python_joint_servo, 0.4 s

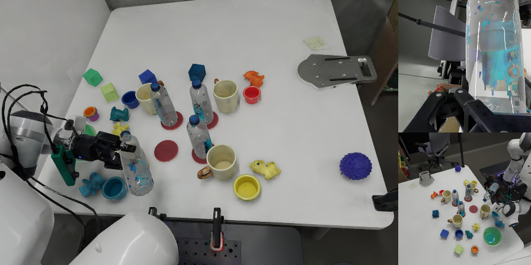R joints 52 44 -5 -111 -34 82 62, 348 128 216, -11 -98 -19, -19 21 -96, 63. Camera 16 -196 856, 53 18 -83, 8 -98 -17
arm.servo_j([0.905, 0.762, -0.089, -1.940, -0.599, 1.425, 1.076])
arm.gripper.move(0.063)

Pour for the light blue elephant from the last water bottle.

arm.servo_j([0.904, 0.849, -0.058, -1.836, -0.569, 1.358, 0.972])
arm.gripper.move(0.023)
